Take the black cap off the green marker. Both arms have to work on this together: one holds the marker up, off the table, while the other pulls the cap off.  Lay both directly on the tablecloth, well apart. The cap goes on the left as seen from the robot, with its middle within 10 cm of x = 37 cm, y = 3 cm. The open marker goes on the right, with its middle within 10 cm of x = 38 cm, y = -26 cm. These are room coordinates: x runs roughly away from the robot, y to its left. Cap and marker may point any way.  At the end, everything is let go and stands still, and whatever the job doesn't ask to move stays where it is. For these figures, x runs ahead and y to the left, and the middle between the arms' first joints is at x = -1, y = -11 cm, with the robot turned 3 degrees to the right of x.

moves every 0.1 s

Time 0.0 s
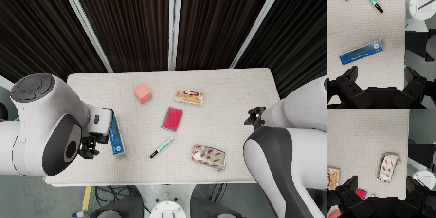C567 R566642280500600502497502400085e563560159 L442648280500600496494496400085e437559165

R490508502500497501460 L505506500500499498460
R480515504499494501460 L511512500501497497460
R469524507499491502460 L517519501501496495460
R461532509498489503469 L523526500501494494469
R458538509498488504478 L526530499501493493478
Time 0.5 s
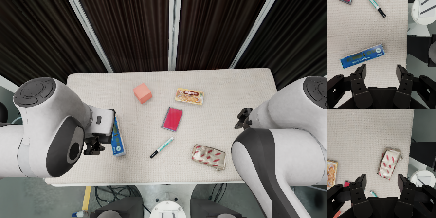C567 R559646281499600502505502400052e564559162 L445651281504600498497498400050e437559165

R470530507498491503486 L521524499500495495487
R470530507498491503495 L521524499500495495500
R469530507498490504500 L522524500500494495500
R463534508498489504500 L524527500500493494500
R471528506498492503500 L520523499500495495500
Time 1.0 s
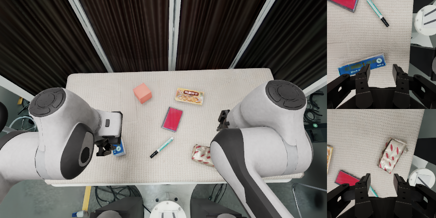C567 R547655284496600500516500401042e565555170 L452658281511599499502499400042e436558167

R470530506498491503500 L520525499500495495500
R468531507498490504500 L521526500500494495500
R463535507498489505500 L524528500500493494500
R471529505498492503500 L519523499500495496500
R470531505498491503500 L519525499500495495500
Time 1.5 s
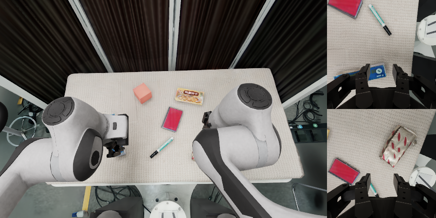C567 R537664286493600497526499403042e565553180 L457665282516599502507500400042e435557171

R468532507498490503500 L520526499500494495500
R463534508498489504500 L523529499500493494500
R471528507498491503500 L518524498499495496500
R470529508498491503500 L518525499499495495500
R468531510498490504500 L519526500500494495500
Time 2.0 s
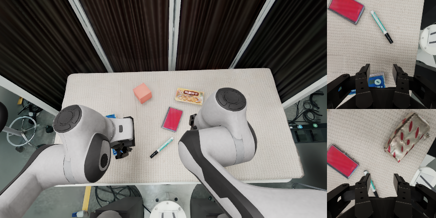C567 R527674287491600496537499407042e563551191 L463672282522597504513501401042e435555176

R463535510498489504500 L522529500500493494500
R471529508498492503500 L517524499499495496500
R470532508498491503500 L516526498499495496500
R469534509498491504500 L516527500500495495500
R465537509498489504500 L517530500500494494500
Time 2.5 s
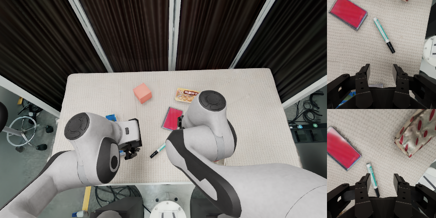C567 R517683289489599494547500412042e559552203 L470679283528596507520502402042e434553183

R472531507498492503500 L513526499500496495500
R474532507497492503500 L510526499499497496500
R477530506498493503500 L508524500500497496500
R478529506498493503500 L508522501500497497500
R481525505499494503500 L506520500500498498500e509497527
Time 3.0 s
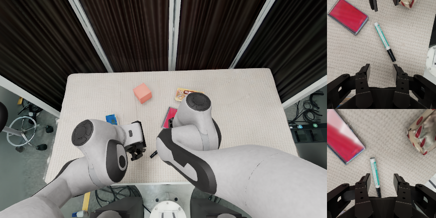C567 R509692290487599490555499416042e554554214 L474685283533594509525501403042e435552192

R483523504499494503500 L505519500500499498500
R486521503499495503500 L504517500
R488518503499496502500 L505515501500499499500
R489517502499497502500 L505513501
R490516502499497502500 L505512502
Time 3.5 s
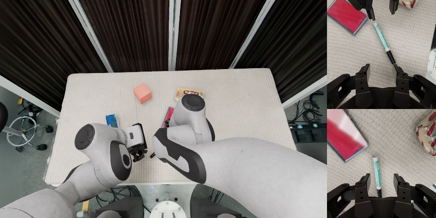C567 R506698290487598489559499419042e552556220 L475689282535593510527501404042e436551196

R490516501499497502500 L504511503500499499500
R491516501500497502500 L504511503
R492514501500497502500 L503511503
R493511501 L502509503
R494508501 L501508503
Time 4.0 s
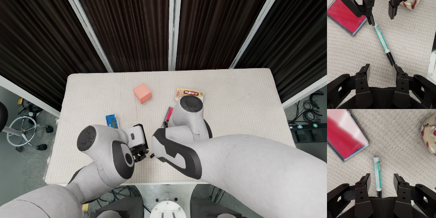C567 R505701290486598488561499420042e550557223 L476691283536593511528500404042e437551199

R494506501 L500506503
R494506501 L500506503
R495506501 L500506502
R497505500 L501505502
R498503500 L501504501
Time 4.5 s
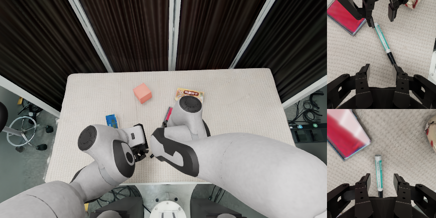C567 R504702290485598488561500421042e550558224 L476692283536593511528500404042e438551201

L501502501
hold
hold
hold
hold
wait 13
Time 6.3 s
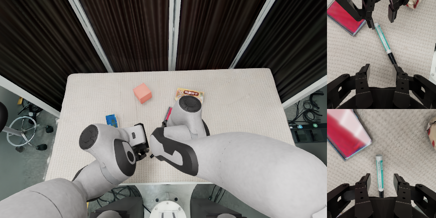C567 R504702291485598488561500421042e549558225 L477692284536593511528500404042e438551202

hold
L499501498
R501500498 L499501498
R498510499499499500500
R495518499499497500500
R493524499500496500500
R492528501500496500500
R493526503500497500500
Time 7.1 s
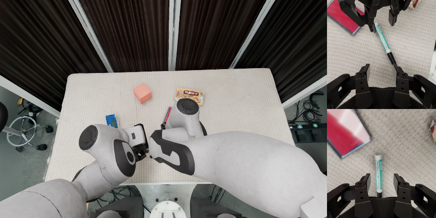C567 R503706289486598487564499423042e548559227 L476693283536593511528500404042e438551202

R494524504
R494520506
R494518508
R493517508
R493515508
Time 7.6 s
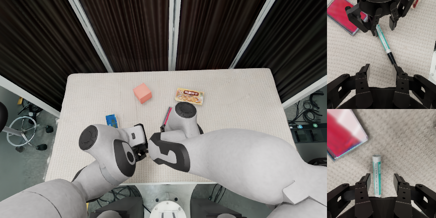C567 R502711288486598487564499423042e547561231 L476692283536593511528500404042e438551202

R493514508
R494514508
R494512508
R495511508
R495509508
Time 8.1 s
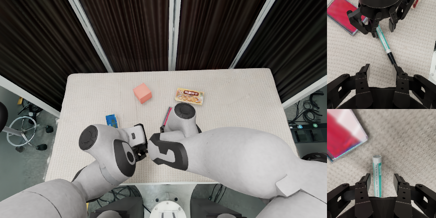C567 R502713288486598487564499423042e546562233 L476692283536593511528500404042e438551202

R495508508
R495508508
R495508507
R496507506
R497506504
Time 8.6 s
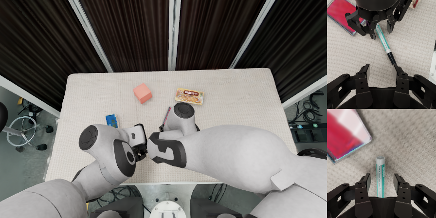C567 R501714290486598487565499424042e545563234 L476692283536593511528500404042e438551202

R498503503
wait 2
R501498500
R501498499
R501498499
R501498499
R501498499
R501498499
R501498499
R501498499
R501498499
R501498499
R501498498
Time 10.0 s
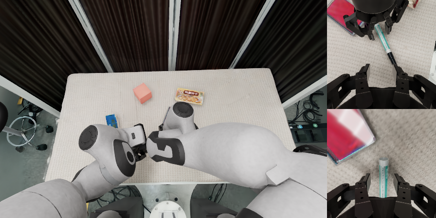C567 R500715291485598487565500424042e545564236 L476692283536593511528500404042e438551202

R502499498
R502500498
R502500497
R502500498
R501500498
R501500499500499500460
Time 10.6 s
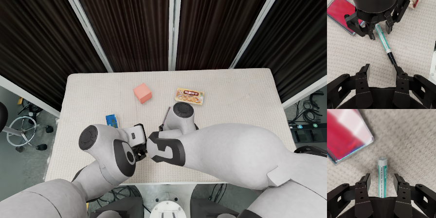C567 R500715290486598487565500424041e545564235 L476692283536593511528500404042e438551202

R500500500500499500460
R500500500500499500461
R500500500500499500470
R500500500500500500479
R500500500500500500485
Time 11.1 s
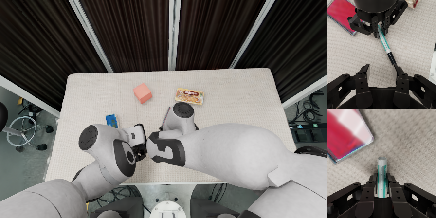C567 R500715290486598487565500424015e545563235 L476692283536593511528500404042e438551202

R500500500500500500485
R500500500500500500485
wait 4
R500493501500503500490
R500485500500507500490
R499475499500514500490
R497466497499520500490
R495461494499524500490
R493459492498525500490
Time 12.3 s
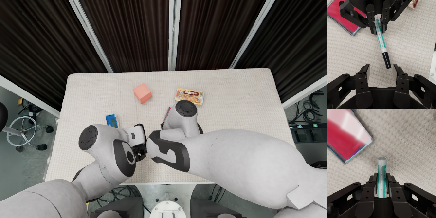C567 R500706292483598491550501414015e547560228 L476692283536593511528500404042e438551202

R491459490498525500490
R490460489498525500490
R491466490498518499490
R493470490498511499490
R496481492498506499490
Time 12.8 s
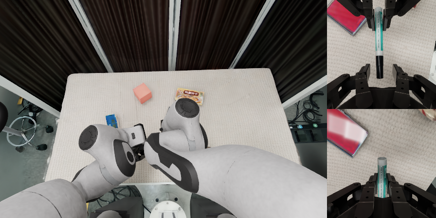C567 R497693290481598495530501405015e551555217 L476692283536593511528500404042e438551202

R499490494498504499490
R500497495498503499490
R500500495498502499490
R499500496
R499500497
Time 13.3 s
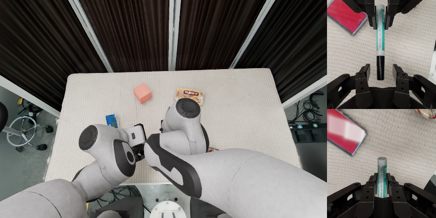C567 R497692289481598495528501404015e551554215 L476693283536593511528500404042e438551202

R499499498
R499499499
hold
hold
hold
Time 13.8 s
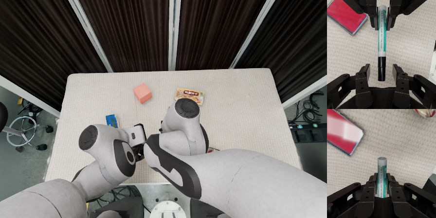C567 R497692288481598494527499404015e551554215 L476693283536593511528500404042e438551202

hold
hold
hold
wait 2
L500500500500500500460
L500500500500500500460
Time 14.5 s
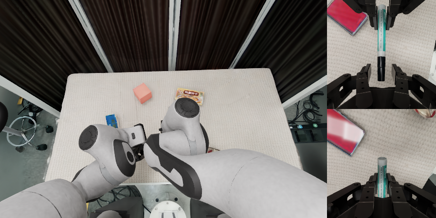C567 R497691289481598494527500404015e552554215 L476693283536593511528500404034e438551202

L500500500500500500462
L500500500500500500471
L500500500500500500480
L500500500500500500487
L500500500500500500487
L500500500500500500487
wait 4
L494500499
L487500497
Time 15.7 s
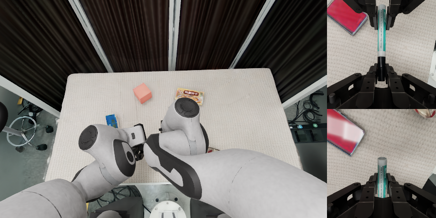C567 R497691289481598494528499404015e551554215 L476693283536593510528500404013e438551201

L481500495
L476500494
R502501500 L474500493
R504501500 L475501492
R504501500 L478500492
